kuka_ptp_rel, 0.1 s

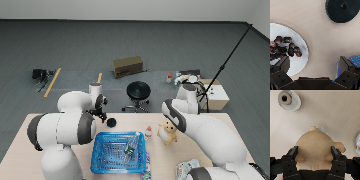R joints -2 -15 2 -140 1 125 7, 447 -245 267, -1 0 -100, -79 -61 1, 52. L joints -1 12 7 -128 4 127 -27, 482 310 133, -24 6 -97, -26 -96 0, 85. Camera -74 1 1110, 68 4 -73, 8 -100 2

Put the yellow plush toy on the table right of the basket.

R: PTP_REL {A1 0.01, A2 1.29, A3 -0.02, A4 -1.04, A5 -0.03, A6 2.33, A7 0.00}
R: GRIP(30.4)
L: PTP_REL {A1 -0.72, A2 1.36, A3 -0.58, A4 0.93, A5 -0.33, A6 0.35, A7 -1.08}
L: GRIP(84.6)
